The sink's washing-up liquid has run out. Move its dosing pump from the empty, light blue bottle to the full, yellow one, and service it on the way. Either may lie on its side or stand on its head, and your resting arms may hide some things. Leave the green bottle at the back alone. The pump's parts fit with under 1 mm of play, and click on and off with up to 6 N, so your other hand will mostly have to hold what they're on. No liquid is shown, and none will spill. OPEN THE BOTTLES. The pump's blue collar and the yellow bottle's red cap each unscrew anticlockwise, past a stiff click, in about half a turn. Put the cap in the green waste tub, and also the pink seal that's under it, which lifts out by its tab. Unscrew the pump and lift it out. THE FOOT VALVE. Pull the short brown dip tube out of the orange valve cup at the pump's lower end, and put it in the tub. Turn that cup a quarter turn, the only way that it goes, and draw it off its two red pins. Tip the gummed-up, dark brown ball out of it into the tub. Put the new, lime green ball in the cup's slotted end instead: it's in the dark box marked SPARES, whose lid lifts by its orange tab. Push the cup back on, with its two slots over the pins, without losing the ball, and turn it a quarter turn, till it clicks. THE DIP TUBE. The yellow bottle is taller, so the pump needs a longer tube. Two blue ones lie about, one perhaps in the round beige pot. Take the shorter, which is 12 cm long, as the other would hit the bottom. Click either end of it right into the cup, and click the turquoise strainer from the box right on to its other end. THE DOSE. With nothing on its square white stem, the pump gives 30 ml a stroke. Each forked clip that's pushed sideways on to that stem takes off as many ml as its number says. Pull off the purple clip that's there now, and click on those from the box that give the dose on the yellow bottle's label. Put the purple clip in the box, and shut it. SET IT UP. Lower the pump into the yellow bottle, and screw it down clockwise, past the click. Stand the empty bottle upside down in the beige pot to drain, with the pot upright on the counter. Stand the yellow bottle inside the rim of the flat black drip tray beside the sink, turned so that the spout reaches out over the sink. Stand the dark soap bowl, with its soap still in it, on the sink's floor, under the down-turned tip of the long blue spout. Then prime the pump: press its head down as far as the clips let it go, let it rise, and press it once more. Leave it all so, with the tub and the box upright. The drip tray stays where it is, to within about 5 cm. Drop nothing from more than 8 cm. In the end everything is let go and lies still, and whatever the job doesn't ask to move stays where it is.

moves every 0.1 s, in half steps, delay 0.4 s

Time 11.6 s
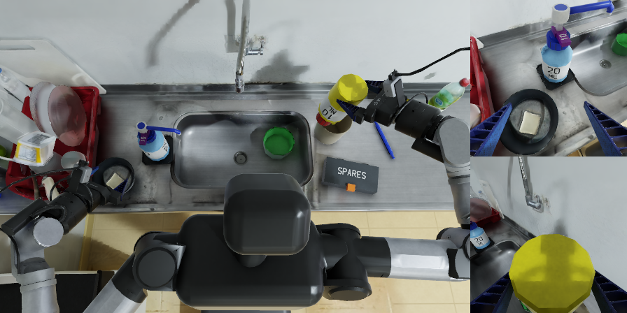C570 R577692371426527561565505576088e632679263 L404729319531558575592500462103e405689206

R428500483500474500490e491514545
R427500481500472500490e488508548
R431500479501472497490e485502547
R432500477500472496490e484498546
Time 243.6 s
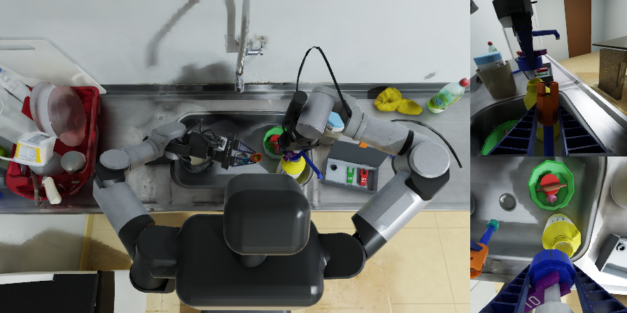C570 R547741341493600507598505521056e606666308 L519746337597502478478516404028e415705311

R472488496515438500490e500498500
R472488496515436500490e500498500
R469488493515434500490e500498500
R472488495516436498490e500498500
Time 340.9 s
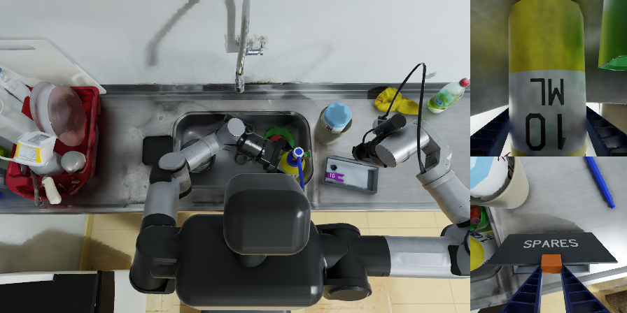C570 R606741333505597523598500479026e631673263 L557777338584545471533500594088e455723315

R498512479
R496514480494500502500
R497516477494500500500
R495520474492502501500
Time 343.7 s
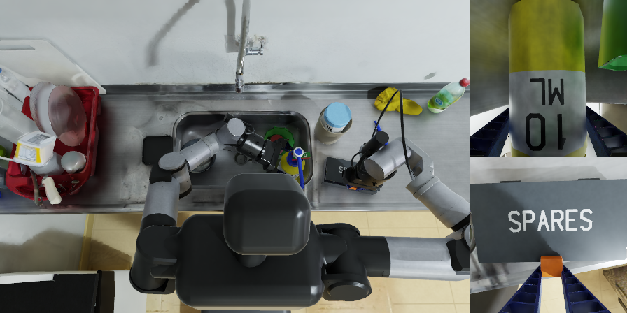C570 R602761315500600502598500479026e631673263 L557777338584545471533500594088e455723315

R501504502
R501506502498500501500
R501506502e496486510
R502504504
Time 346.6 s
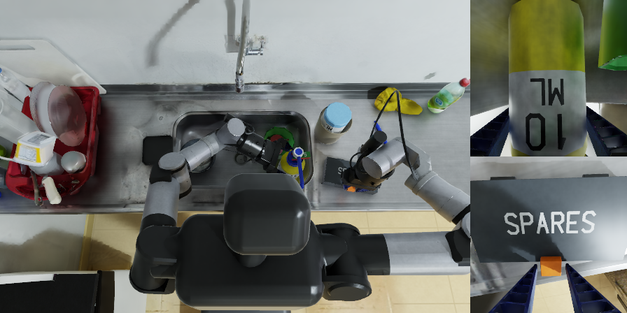C570 R602764315500600500598500480041e630669266 L557777338584545471533500594088e455723315

R498492501e501504497
R497474503e503514492
R497454508e507524486
R499442507e507528486
R500444504e507526486
R502462504e505518491
R502484504e501508497
R501496502
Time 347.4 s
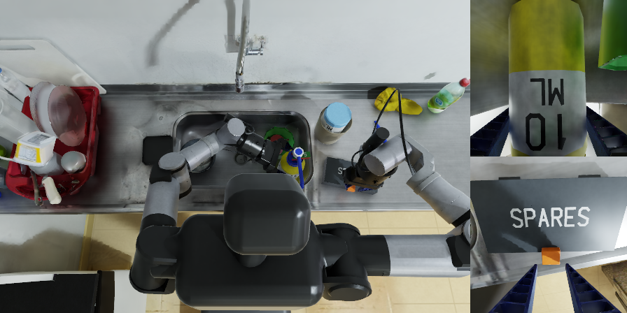C570 R602756314500600499598500480041e631672264 L557777338584545471533500594088e455723315

hold
hold
hold
L502476504e490488506
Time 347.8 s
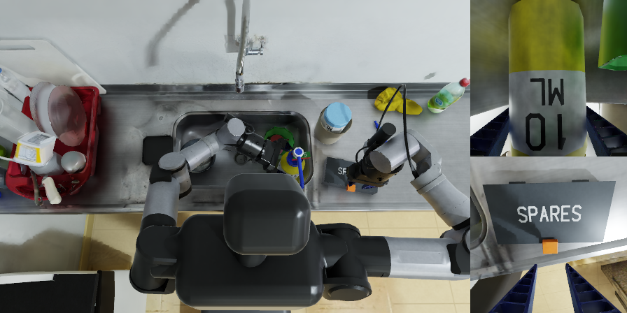C570 R602752314500600500598500479041e632675263 L557777338584545471533500594088e454722315

L501424508e467464520
L504376505e449444528
L508384494503502497490e459450521
L506440489503504497490e480476510
L503480497
L503490503
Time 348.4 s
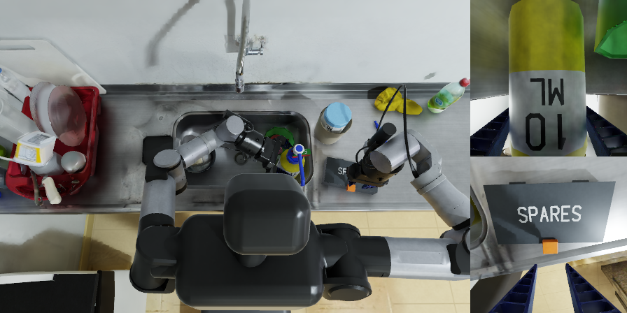C570 R602752315500600500598500480041e632675262 L556765340584546471531502595088e450719317

L504488505
L503488503
L503488503
L503492503
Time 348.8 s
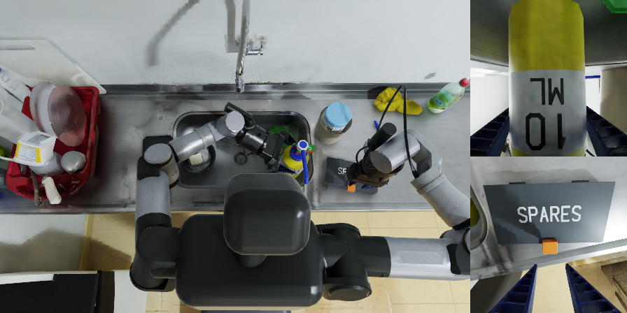C570 R602752315500600500598500480041e632675262 L556759338583546470533500594088e447714319

L502494504
L501496502
hold
hold
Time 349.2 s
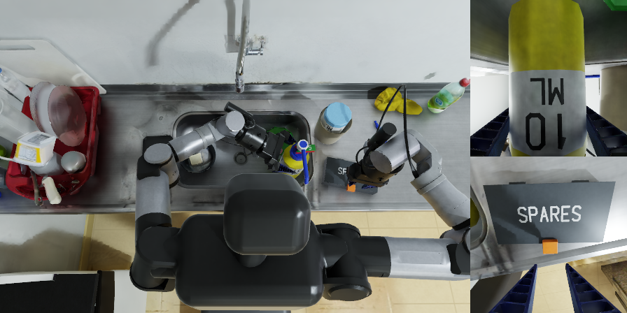C570 R602752315500600500598500480041e632675262 L557758338584546470533500594088e447714319

hold
hold
L501498497e497504499
L502492495496498495490e494510496
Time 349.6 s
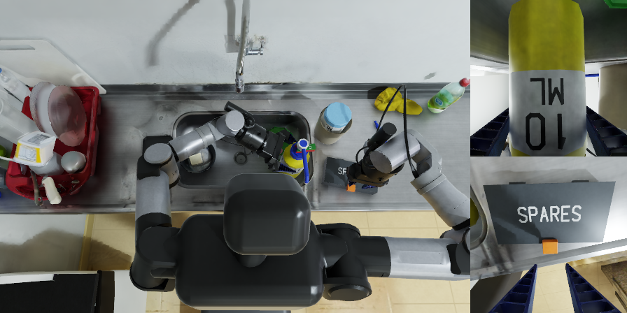C570 R602752315500600500598500480041e632675262 L557758338584546471533500594088e447714319

L501484491492496492490e487518490
L498476490492496490490e483526485
L496464491490494487490e479532481
L493458494487492484490e474540474
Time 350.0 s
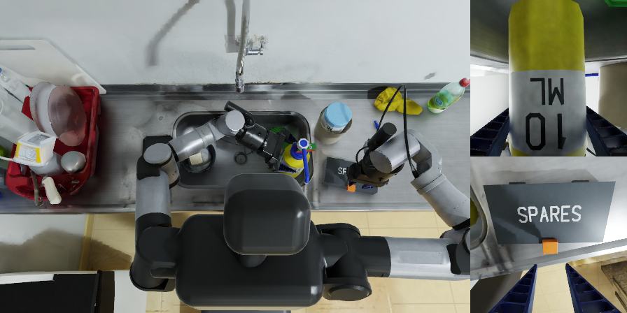C570 R602752315499600500598500480041e632675262 L557756338585543470532501595088e445716318

L484452502486488482490e472544469
L475448513488484481490e466548460
L459446521488480481490e462550455
L445448534489476483490e461550447
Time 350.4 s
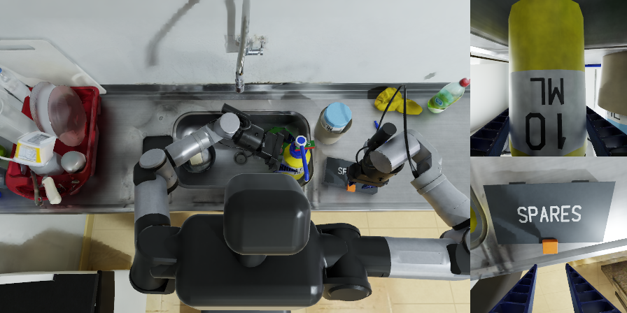C570 R602752315500600500598500480041e632675262 L556750337589535471529505596088e442721315

L428452545492472486490e459550439
L410458555495466487490e459548433
L391468561495460489490e456546425
L374482561493456494490e457540418
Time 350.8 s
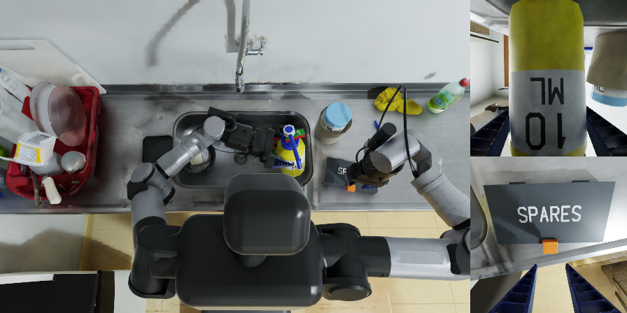C570 R602752315500600500598500480041e632675262 L548739342596521482516511598088e435730306

L358492560494454500490e460534415
L345502554495452504490e461528412
L333508546497448508490e463522407
L326516534496448512490e467516405
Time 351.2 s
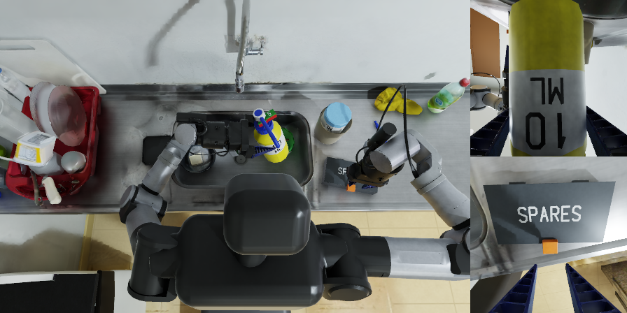C570 R602752315500600500598500480041e632675262 L526733354599515509489515598088e426739291

L324518520495448515490e470508408
L325518506494448518490e473502409
L330516493493452520490e477496414
L342512484496454521490e480492422
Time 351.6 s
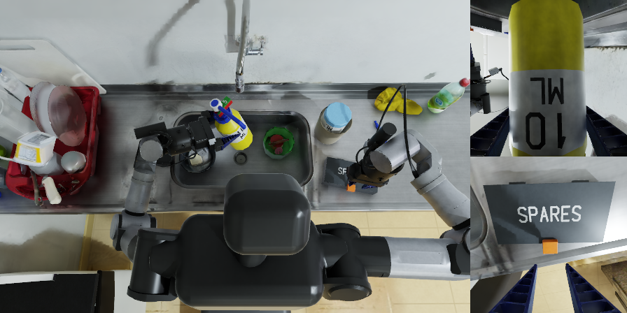C570 R602752315499600500598500480041e632675262 L487735365585523547449516585088e418744271

L356506478496458521490e484488426
L374502473495464519490e487486438
L393498473497468519490e491486447
L416498476498474516490e492488456
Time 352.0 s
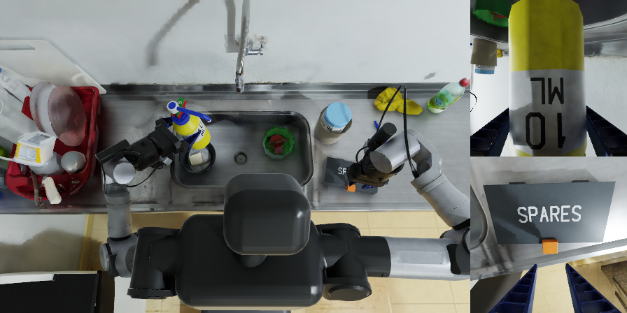C570 R602752315499600500598500480041e632675262 L455738365563535569424511564088e414744257

L442496481500484511490e495490467
L467498488500490506490e497494482
L488500496e499496492
hold
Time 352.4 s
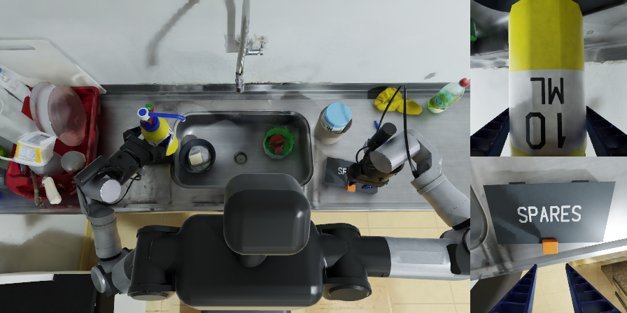C570 R602752315499600500598500480041e632675262 L432738359541544580410503544088e412741246

hold
hold
hold
hold
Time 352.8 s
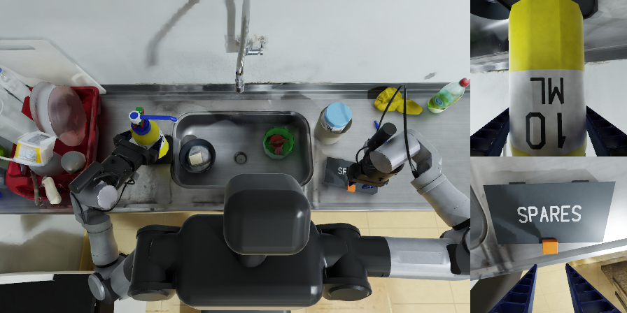C570 R602752315499600500598500480041e632675262 L428738357536545581409501541088e411740243

hold
hold
hold
hold
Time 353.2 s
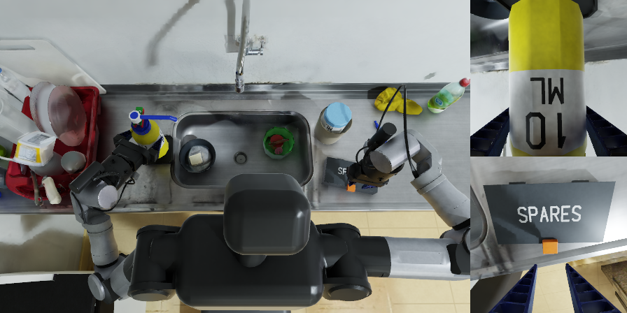C570 R602752315499600500598500480041e632675262 L428738358536545582408500540088e411740242

hold
hold
hold
hold
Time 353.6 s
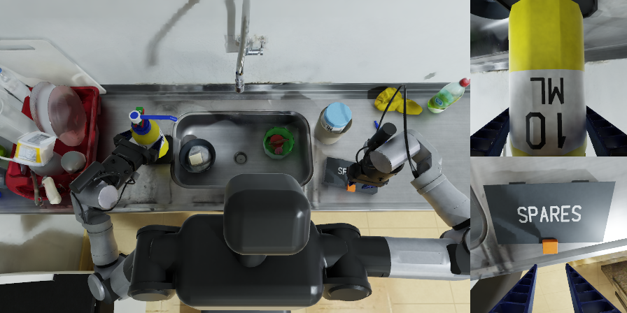C570 R602752315499600500598500480041e632675262 L428738358536545582408500540088e411740242

hold
hold
hold
hold
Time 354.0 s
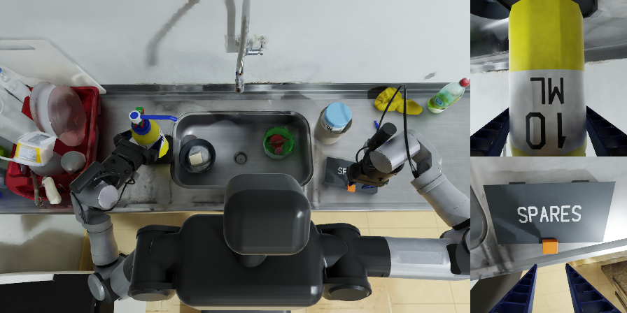C570 R602752315499600500598500480041e632675262 L428738358536545582408500540088e411740242

hold
hold
hold
hold
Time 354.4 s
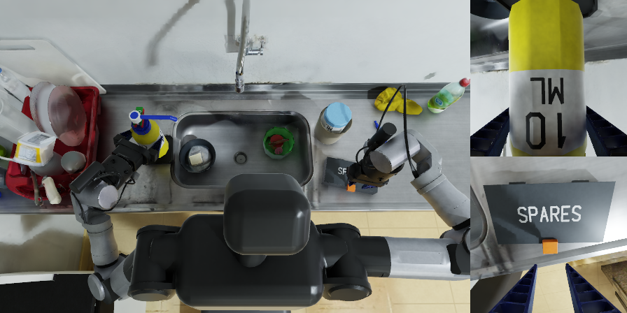C570 R602752315499600500598500480041e632675262 L428738358536545582408500540088e411740242

hold
hold
hold
hold
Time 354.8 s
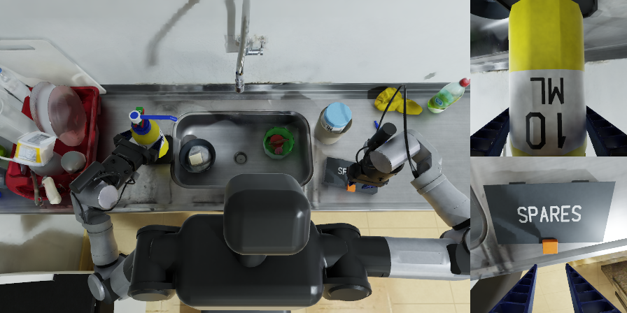C570 R602752315499600500598500480041e632675262 L428738358536545582408500540088e411740242

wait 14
L500506500
L500512500
L499514498
L497514499
L498512501
L498512501
L500510500
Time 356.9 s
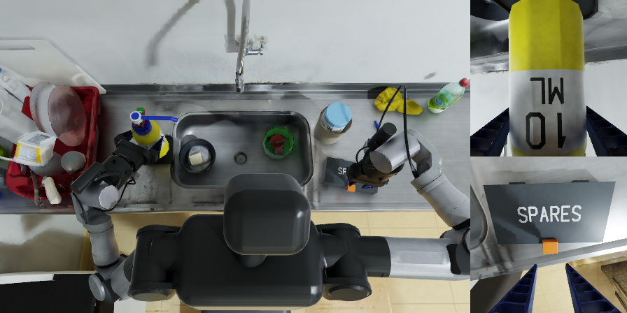C570 R602752315499600500598500480041e632675262 L428739358536545582409500540088e412741242

L500510500
L500510500
L497508499
L497508499
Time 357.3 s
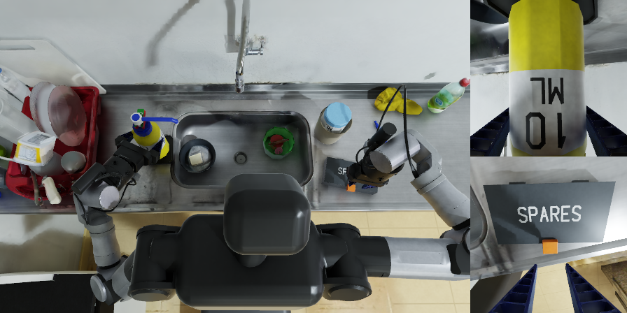C570 R602752315499600500598500480041e632675262 L428742358536545582408500540088e413741241

L500508500
L500508500
L500508500
L500508500
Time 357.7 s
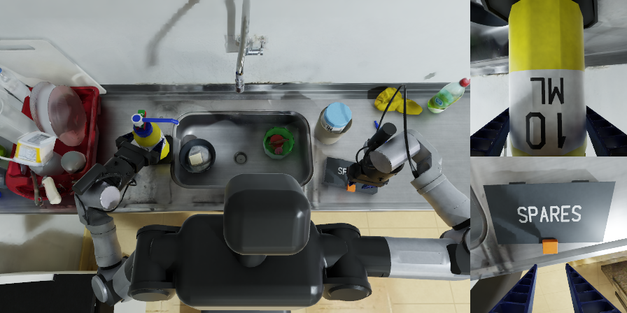C570 R602752315499600500598500480041e632675262 L428743358536545582408499540088e414742241

L500510500
L498510501
L500508500
L500504500
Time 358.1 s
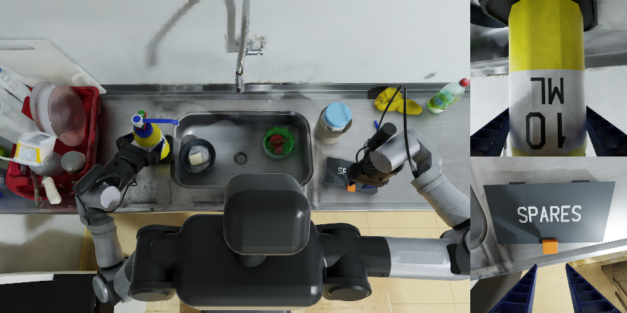C570 R602752315499600500598500480041e632675262 L428744358536545582408500540088e414742241

hold
hold
hold
hold
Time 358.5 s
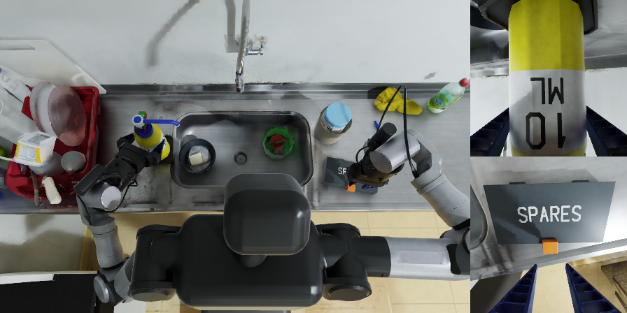C570 R602752315499600500598500480041e632675262 L428745358536545582408500540088e415742240

hold
hold
hold
hold
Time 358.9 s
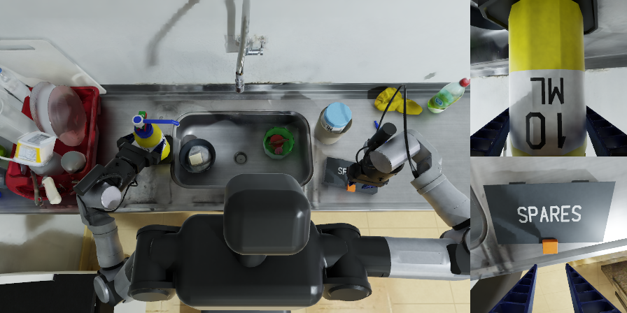C570 R602752315499600500598500480041e632675262 L428745358536545582408500540088e415742240

hold
hold
L499502498498500501516
L499502498498500501516
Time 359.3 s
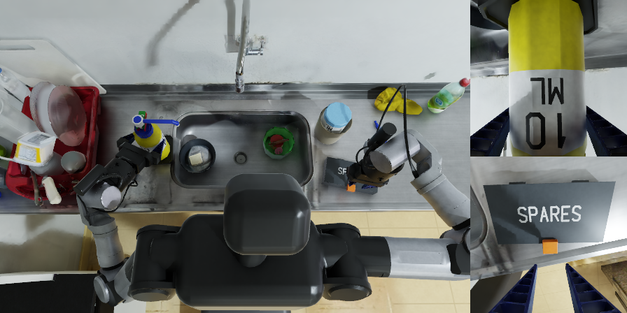C570 R602752315499600500598500480041e632675262 L428745358536545582408500540088e415742240

L499504498498500501513
L501506497
L501506497
L502504499
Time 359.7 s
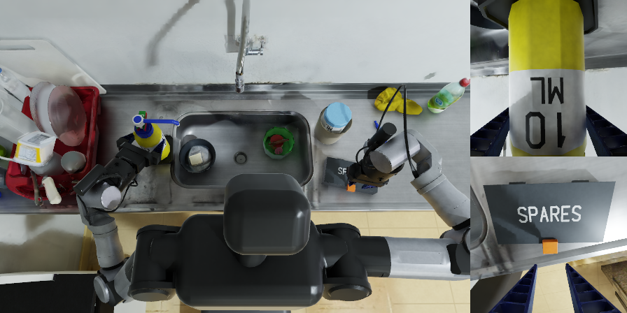C570 R602752315499600500598500480041e632675262 L428745358536545582408500540101e415742240

hold
hold
hold
hold
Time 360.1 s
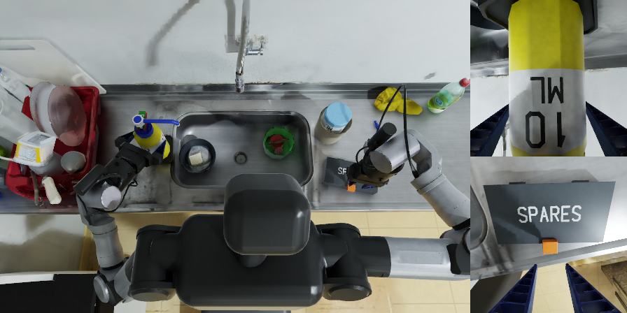C570 R602752315499600500598500480041e632675262 L428745358536545582408500540102e415742240

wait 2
L489492483e498494486
L471470445e497482456
L460456419e494472435
L467462431e498474442
L482484468e499486472
L495496493
